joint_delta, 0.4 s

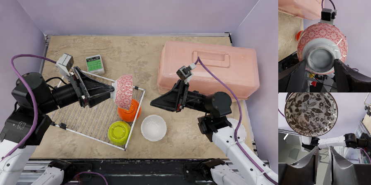R joints 17 70 36 45 -59 92, 239 -62 319, 25 96 9, 14 6 -99, 18. L joints -16 62 65 -20 42 -72, 259 85 369, 49 -84 -24, 3 -26 96, 50. Camera 79 -16 847, 34 1 -94, 0 -100 -1

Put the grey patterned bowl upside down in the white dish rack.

R462419559064492222501 L605591644258553740485
